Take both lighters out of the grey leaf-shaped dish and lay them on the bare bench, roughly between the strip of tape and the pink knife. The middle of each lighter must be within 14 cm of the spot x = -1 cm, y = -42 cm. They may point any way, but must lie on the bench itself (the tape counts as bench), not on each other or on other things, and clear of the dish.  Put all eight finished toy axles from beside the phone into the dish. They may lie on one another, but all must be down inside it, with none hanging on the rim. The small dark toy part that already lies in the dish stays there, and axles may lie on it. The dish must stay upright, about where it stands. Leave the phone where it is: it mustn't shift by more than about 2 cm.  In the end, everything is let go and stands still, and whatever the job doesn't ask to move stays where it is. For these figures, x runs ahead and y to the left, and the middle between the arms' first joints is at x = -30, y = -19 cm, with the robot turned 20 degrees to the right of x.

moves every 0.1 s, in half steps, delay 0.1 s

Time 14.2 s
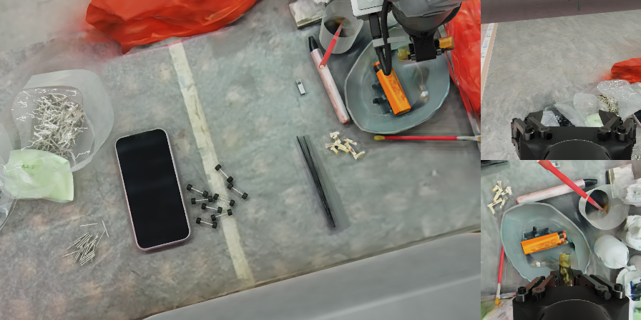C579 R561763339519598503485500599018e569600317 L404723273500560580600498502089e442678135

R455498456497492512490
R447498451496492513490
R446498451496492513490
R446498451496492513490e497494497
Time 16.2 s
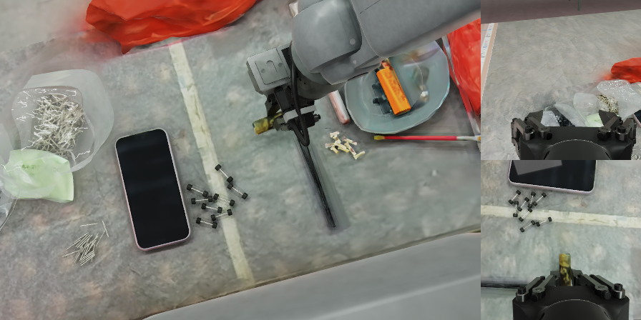C579 R511768315483598493461500592018e562608320 L404723273500560580600498502089e442678135

R496520501
R496522501
R496518501
R496514501e507518504
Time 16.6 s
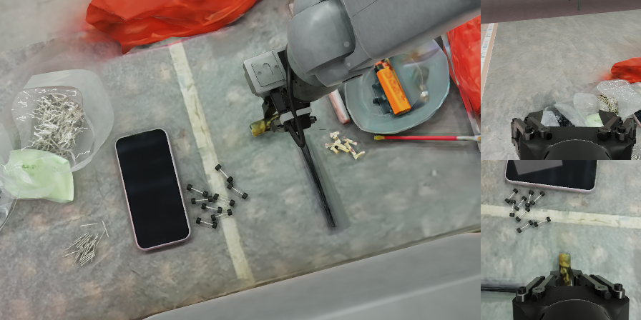C579 R510771315483598492461500592018e561611321 L404723273500560580600498502089e442678135

R498512501e508516502
R499512504
R499512504
R498510501
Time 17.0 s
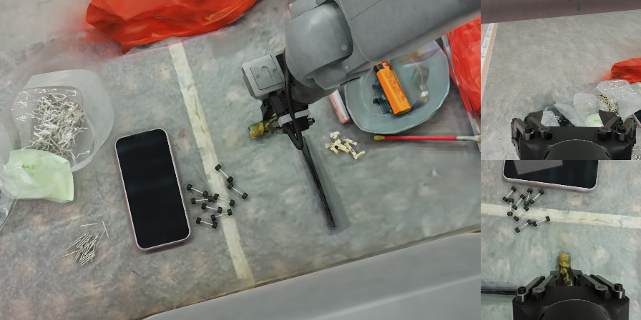C579 R510773315483598493460500592018e561614322 L404723273500560580600498502089e442678135

R498506501500500500515
R498502501500500500515
R497500503501500502513
hold
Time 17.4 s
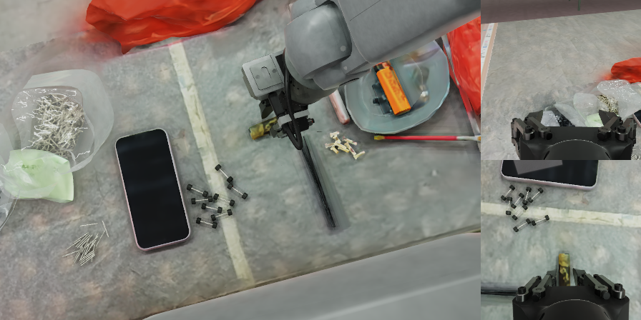C579 R510774316483598493461500592029e561615322 L404723273500560580600498502089e442678135

hold
hold
hold
R500486500499516498500
R500470500497530495500
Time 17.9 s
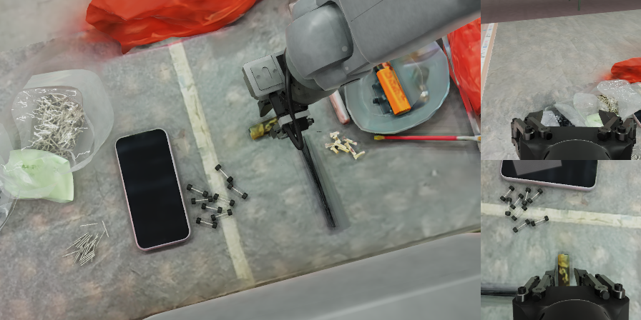C579 R510774316483598493463500593031e562615322 L404723273500560580600498502089e442678135

R506458493499536496506
R514456487501536498506
R529470473497536497500
R536484471497536497500
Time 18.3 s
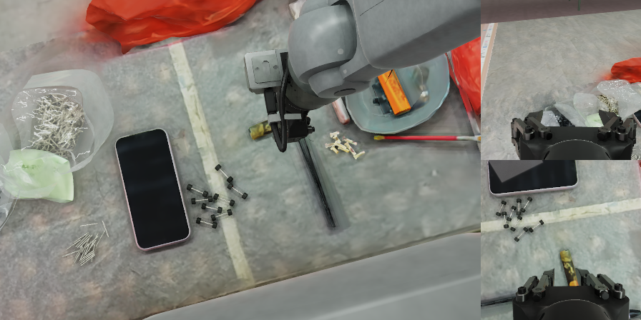C579 R513768313485599496487502599036e568611320 L404723273500560580600498502089e442678135

R541492474497536495500
R545492475497536495500
R547492489499536496500
R551492496499538496500e535488485
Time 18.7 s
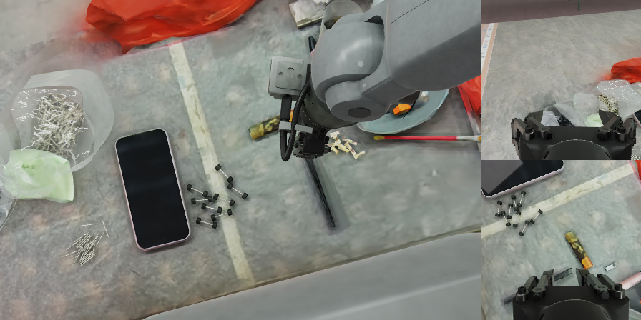C579 R521766309487599498513504599036e577611318 L404723273500560580600498502089e442678135

R552494509497538495500e529484486
R549492518497536495500
R545494530499536496500
R544496536499538496500
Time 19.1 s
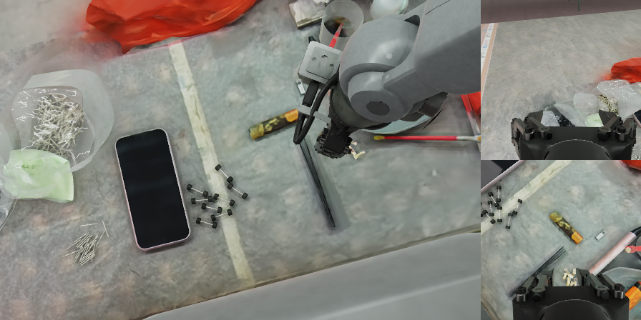C579 R530765310490600499538505592036e584610316 L404723273500560580600498502089e442678135

R543496539499538496500
R540496543499538496500e513488491
R540496543500538494500e504486493
R539496545500536494500
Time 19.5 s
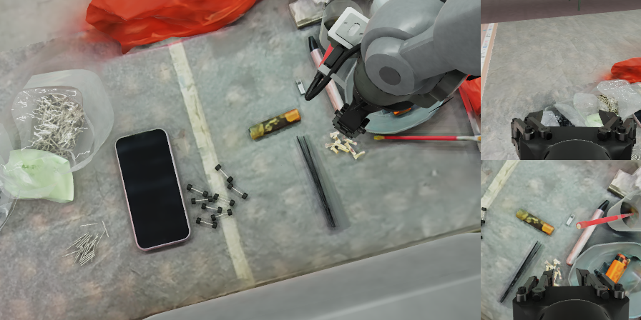C579 R537764315493600499559505580036e589609313 L404723273500560580600498502089e442678135

R537496544500536494500
R540496543500536494500
R534496539501532496500
R529496536501528498500e499490498
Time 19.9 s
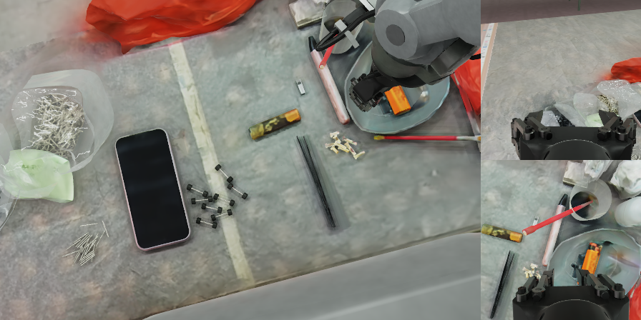C579 R545764324497600499580502561036e591608312 L404723273500560580600498502089e442678135

R525496528499524498500e492488500
R515496521501512496500
R512496516501510496500
R511498514501512498500
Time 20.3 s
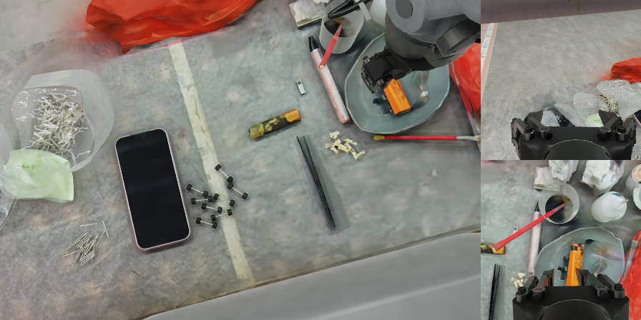C579 R549763328499600499587501549036e592607312 L404723273500560580600498502089e442678135

R512498516501510498500
R511498514501508498500
R511498512501508498500e489490503
R509498511500510500500e487490502
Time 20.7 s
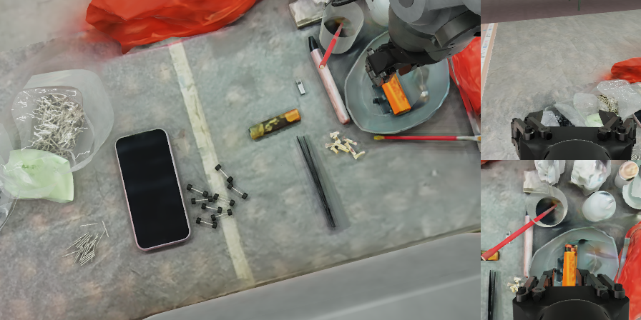C579 R551763330500600499590501543036e591607312 L404723273500560580600498502089e442678135

R509498513501508498500
R509498513501506498500
R505498510
R503498505
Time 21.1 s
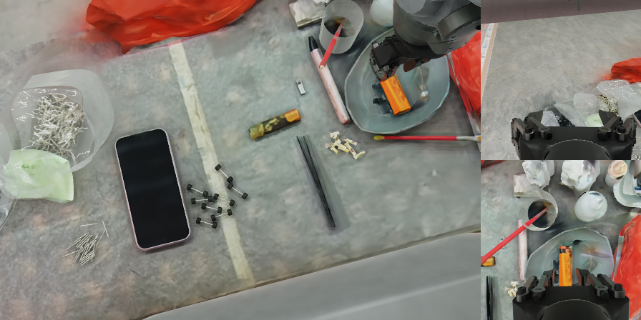C579 R553763332500600499593500538036e590606312 L404723273500560580600498502089e442678135

hold
hold
R499516512498502499500
R496532522498504499500
R494540519498504499500
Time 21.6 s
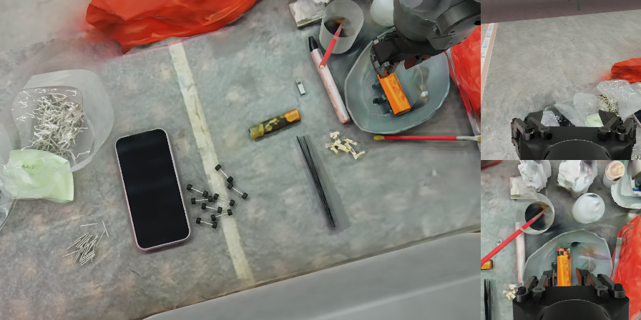C579 R553765334501600498593500537036e589607313 L404723273500560580600498502089e442678135

R493538508
R495534503
R496530499
R498522499
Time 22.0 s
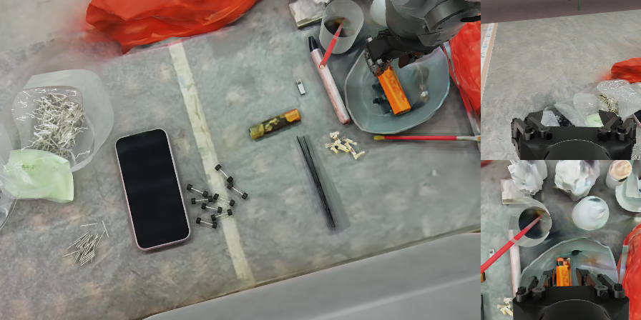C579 R552772335501600497594500535036e586613316 L404723273500560580600498502089e442678135

R498514499
R498506501500500500464
R496502501500500500464
R496502501500500500474
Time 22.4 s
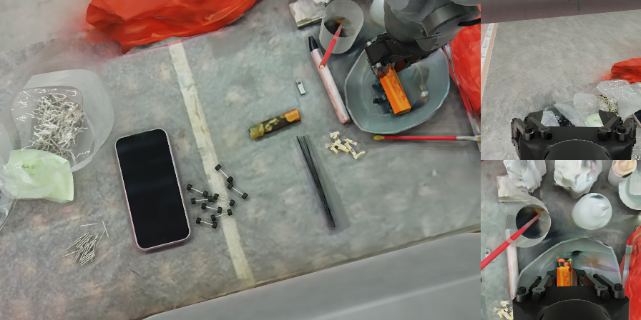C579 R552774335501600497594500535025e585615317 L404723273500560580600498502089e442678135

R498502501500500500478
R498500501500500500478
R498500499500500500478
R500484500
R500468500
R499450502
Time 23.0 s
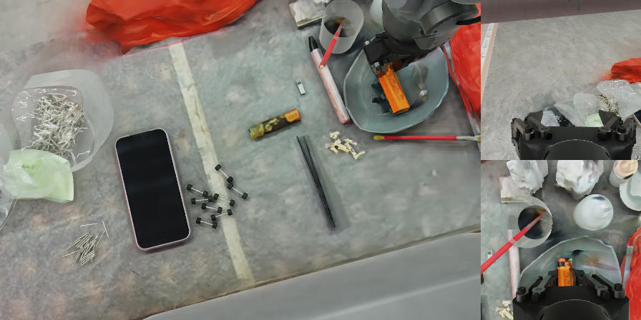C579 R552772335501600497594500535023e585613316 L404723273500560580600498502089e442678135

R501442502
R501460502
R501484502
R502498499
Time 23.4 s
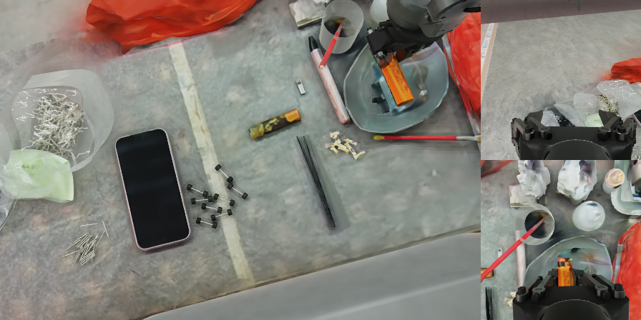C579 R551764336501600497594500535023e587607314 L404723273500560580600498502089e442678135

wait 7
R486498483
R470496468
R452494457501500502490
R446492455
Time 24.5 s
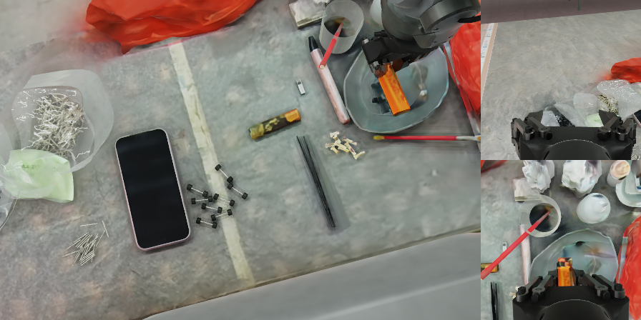C579 R549764331501600497594500534023e587607314 L404723273500560580600498502089e442678135

R446494451502498501490
R445496453e496516507
R444500450501496502490e500524508
R442502450
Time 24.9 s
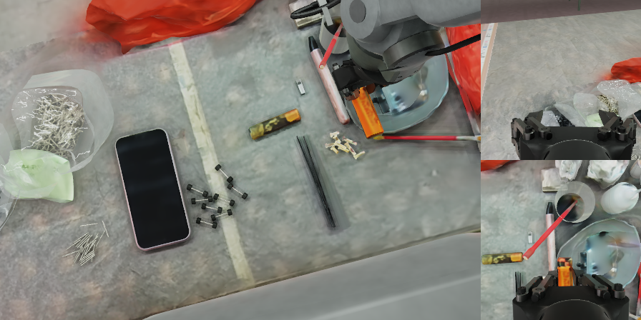C579 R539763323501600499594499535023e584608315 L404723273500560580600498502089e442678135

R444504450501500502490
R441504454e483532514
R441506452e487542515
R439510451501498502490
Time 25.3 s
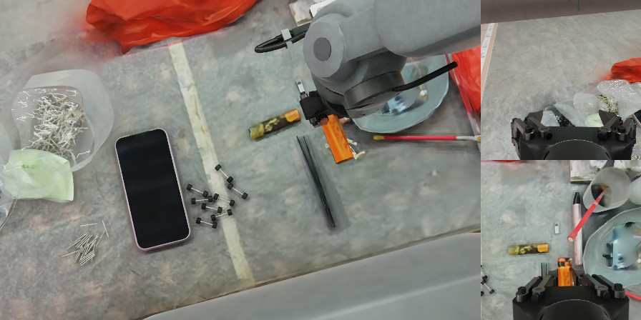C579 R529763315501600501594499534023e581613318 L404723273500560580600498502089e442678135

R441512454
R441512454e477550516
R460508472e502548507
R467518476
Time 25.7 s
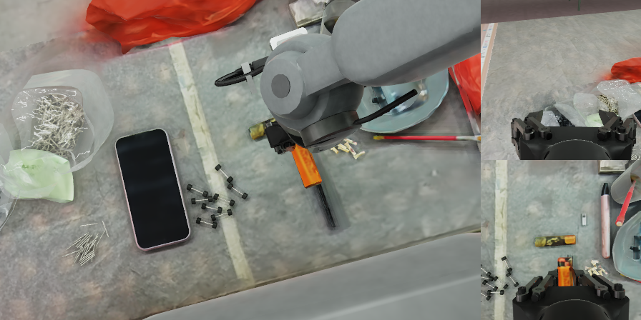C579 R520764308501600502594498535023e577619320 L404723273500560580600498502089e442678135

R472524481501502502490
R472526481e494550505
R480518484e508548500
R488518490
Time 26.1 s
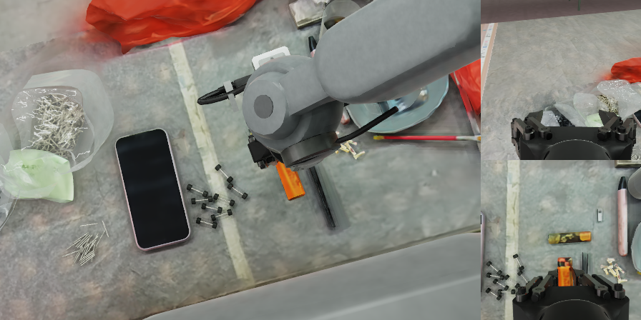C579 R514768304500600503594499535023e576628321 L404723273500560580600498502089e442678135

R493520496
R496520501e511534497
R494516498e516536494
R497514497
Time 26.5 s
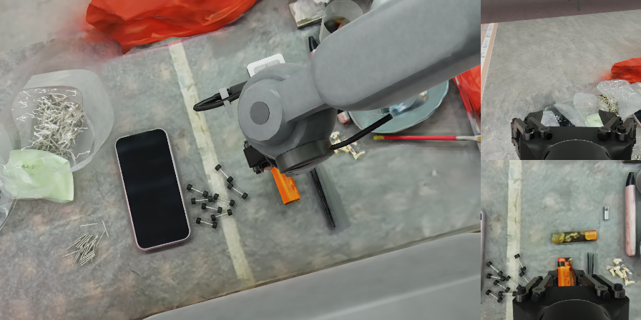C579 R513772303500600503594499535023e577634321 L404723273500560580600498502089e442678135

R497512497
R496512501
R494512500e512526495
R494508500e517528492
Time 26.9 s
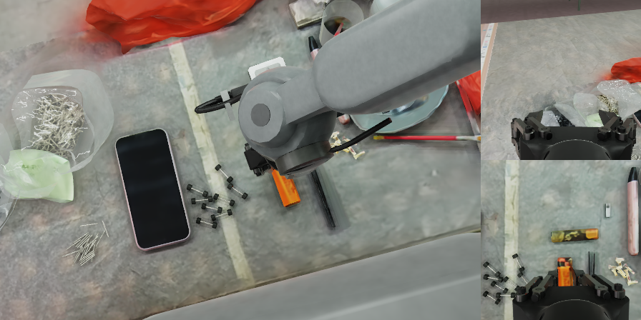C579 R513774302500600502594499535023e578637321 L404723273500560580600498502089e442678135

R497506497499500502514
R498504499499500502514
R498502499500500500512
R498502501500500500505
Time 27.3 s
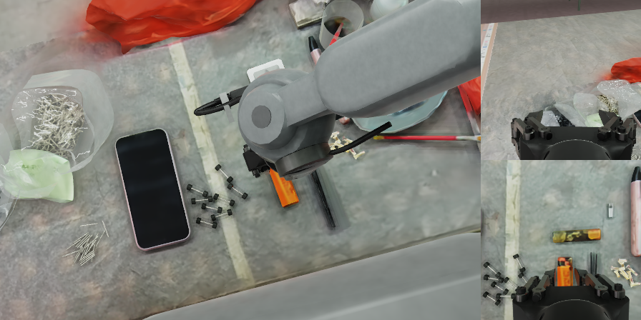C579 R513775302499600502594500535032e580640320 L404723273500560580600498502089e442678135

Re505508497
hold
hold
hold
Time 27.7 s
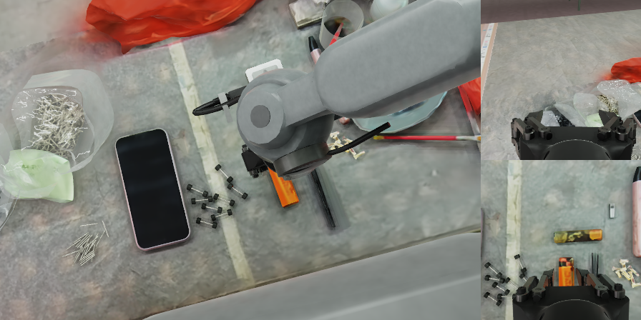C579 R512775302499600502594500535036e580641320 L404723273500560580600498502089e442678135

hold
R500482500500488500500
R498464499498476499500
R480458496498472499483
R464462494500474500483
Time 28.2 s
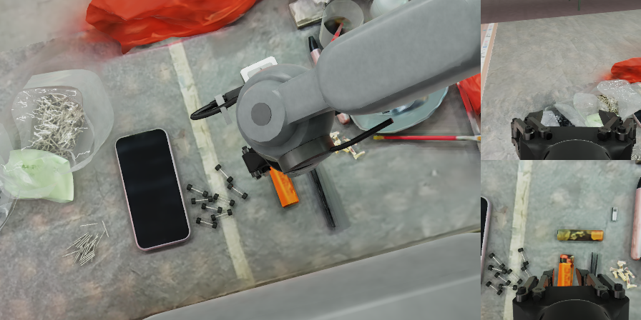C579 R512771302500600501589500545034e580638320 L404723273500560580600498502089e442678135

R452478486500474500487
R454490485500476500500
R462498489500480500500e469514508
R477498493500488500500e487516502
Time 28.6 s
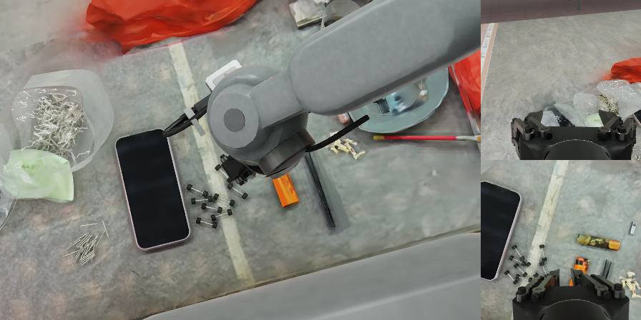C579 R505767300500600500581500559020e573636322 L404723273500560580600498502089e442678135

R479500492500492500500
R481500493500492500500
R479500492500490500500
R483500493500492500500
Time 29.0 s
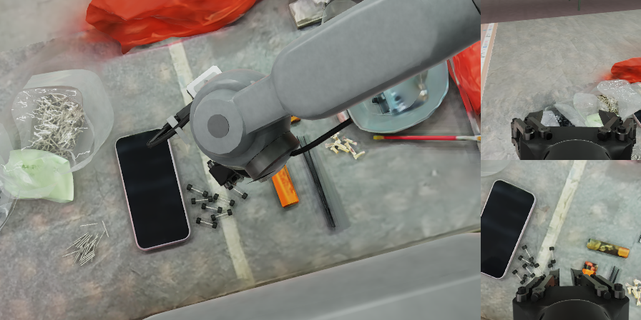C579 R501767298500600500577500564020e570638323 L404723273500560580600498502089e442678135

R485500494498492501500
R487500496498494501500
R486500498500494500500
R485500496500494500500
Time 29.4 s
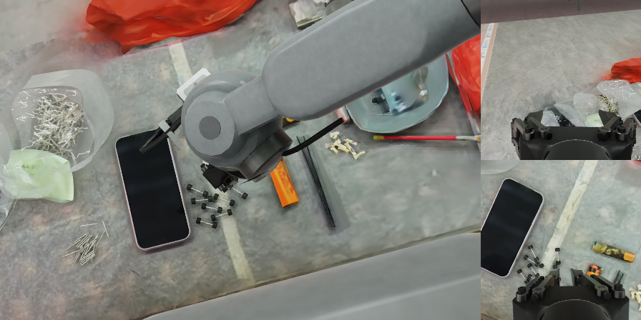C579 R499767298500600499574500567020e568638323 L404723273500560580600498502089e442678135

R489500495e496512501
R495500496e502510499
R497500497
hold
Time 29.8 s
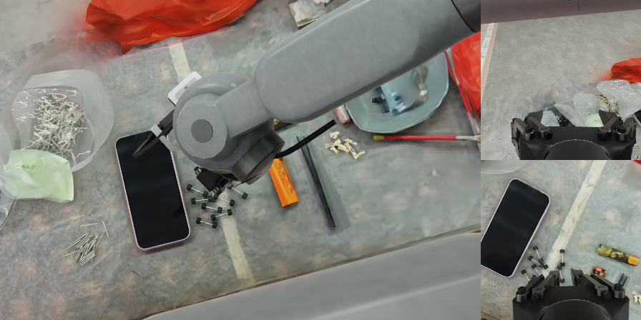C579 R498767297500600499572500569020e567639323 L404723273500560580600498502089e442678135

hold
R486508511
R472514523
R471522523
R475526514
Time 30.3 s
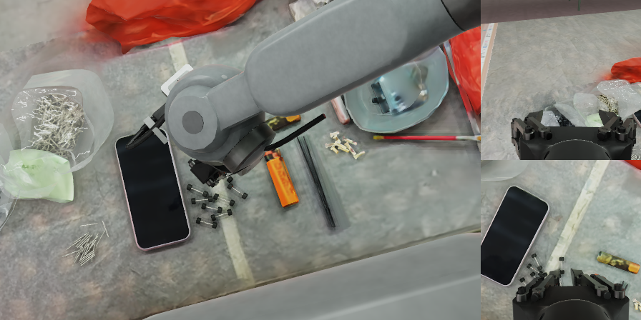C579 R495769300500600500573500569020e565640323 L404723273500560580600498502089e442678135

R488528505
R494528498
R499522496
R499514496
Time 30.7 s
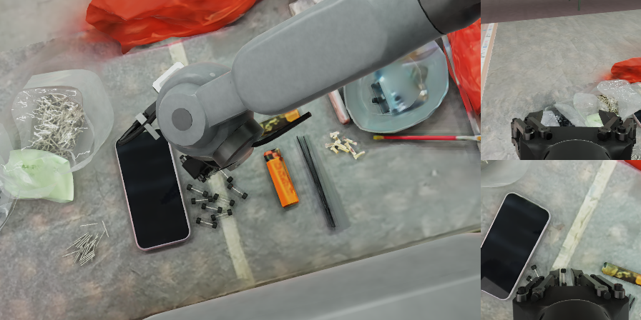C579 R493774302500600500573500569020e562643323 L404723273500560580600498502089e442678135

R499506498500498500481
R499504498500498500481
R499502498500498500489
R499502498500500500494
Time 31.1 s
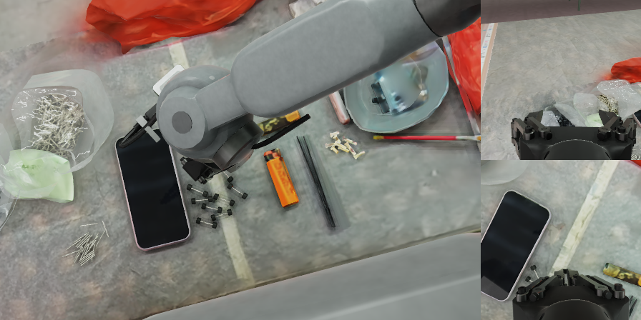C579 R493775302500600500572500569007e562644323 L404723273500560580600498502089e442678135

R499502498500500500494
R499502498500500500494
R499486498
R501472498
R498456501
R498448506
